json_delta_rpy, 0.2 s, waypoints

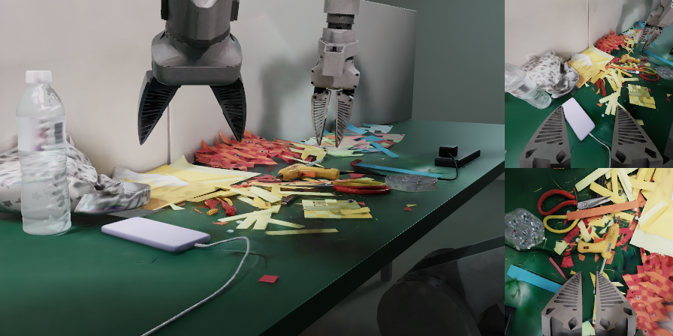R 523 -108 76, 10 -4 -99, 93 36 8, 31. L 464 433 147, 45 -46 -76, -71 -70 0, 119. Camera -28 1022 239, 55 -82 -18, -83 -55 0

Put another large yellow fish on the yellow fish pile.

{"right": {"position": {"x": 18.2, "y": -30.2, "z": -1.3}, "rotation": {"roll": 0.2, "pitch": -0.1, "yaw": -0.2}}, "left": {"position": {"x": 0.0, "y": -0.2, "z": 0.2}, "rotation": {"roll": 0.1, "pitch": 0.2, "yaw": -0.1}}}
